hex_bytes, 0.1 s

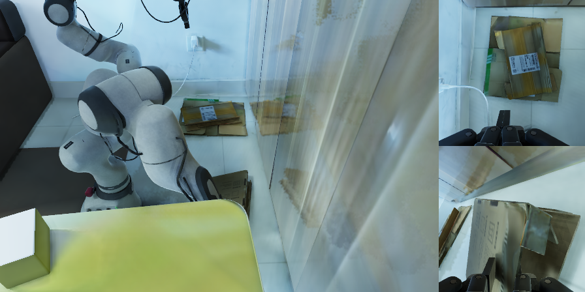R 21 912 646, 33 42 84, 40 75 -53, 23. L -146 496 1385, 14 99 1, 5 0 -100, 1. Camera 985, 0 66 75, 100 0 0

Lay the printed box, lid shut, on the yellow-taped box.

84773D7988A4800806FF3800800800800800800FF5
